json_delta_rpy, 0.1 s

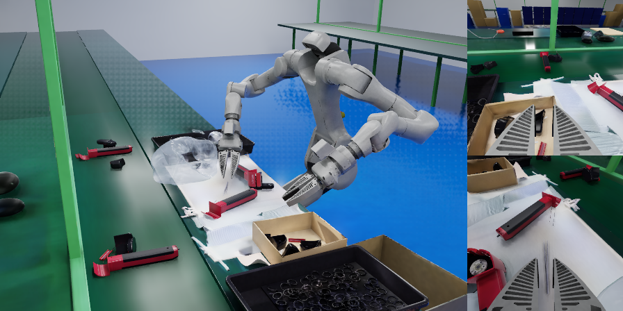R 369 -31 54, 30 59 -75, 89 -46 -1, 28. L 339 459 156, 81 -11 -57, -13 -99 1, 31. Camera 982 1678 803, -33 -88 -34, -94 35 0

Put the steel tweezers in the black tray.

{"right": {"position": {"x": 1.6, "y": 2.2, "z": -4.1}}, "left": {"grip": 0.27}}
